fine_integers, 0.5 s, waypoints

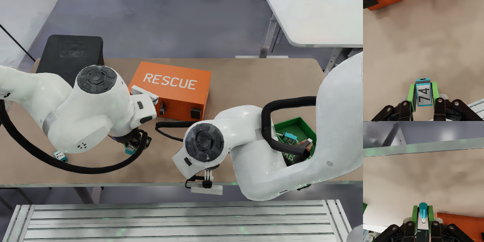R 343 -98 48, 55 -17 -82, 16 98 -10, 13. L 348 134 60, 27 -5 -96, -37 -93 -6, 24. Camera -135 12 713, 66 -3 -75, -2 -100 2
34345,-9828,4843,1578,25307,-1909,1335,34765,13354,5999,-30470,6058,-4370,2398

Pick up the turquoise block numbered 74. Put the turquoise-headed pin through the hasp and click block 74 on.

37296,-6848,5806,-5209,22691,-3141,19,39704,10749,7530,-27922,14943,-5386,39
